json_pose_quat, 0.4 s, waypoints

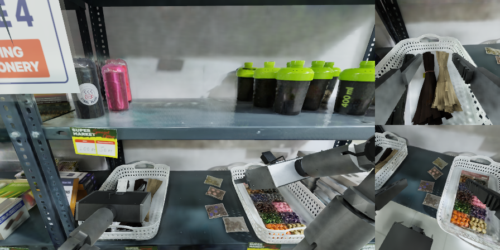R 535 -188 205, 70 26 -67, 34 -94 0, 92. L 582 183 133, 93 -3 -36, -3 -100 0, 47. Base. Camera 129 0 516, 94 0 -33, 0 -100 -1
{"right": {"position": [0.535, -0.188, 0.205], "rotation": [0.072, -0.900, -0.159, -0.400], "gripper": 0.092}, "left": {"position": [0.582, 0.183, 0.133], "rotation": [0.007, 0.823, -0.015, 0.567], "gripper": 0.047}, "base": [0.000, 0.000, 0.000]}

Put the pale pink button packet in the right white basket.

{"right": {"position": [0.627, -0.130, 0.126], "rotation": [-0.015, -0.905, 0.052, -0.422]}, "left": {"gripper": 0.048}}
